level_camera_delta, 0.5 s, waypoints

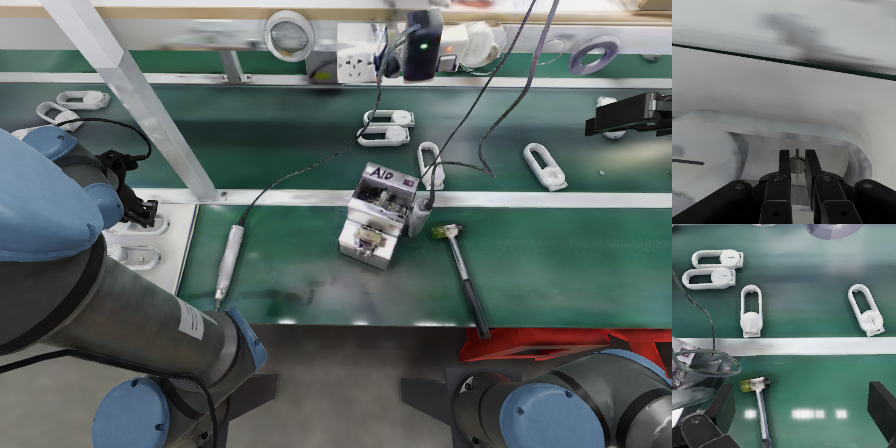R 376 324 287, 0 87 50, 100 0 -1, 88. L -491 729 341, 0 100 0, 99 0 12, 12. Camera 762, 0 91 42, 100 0 0

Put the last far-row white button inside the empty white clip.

R500500500500500500501 L500506500500500500515
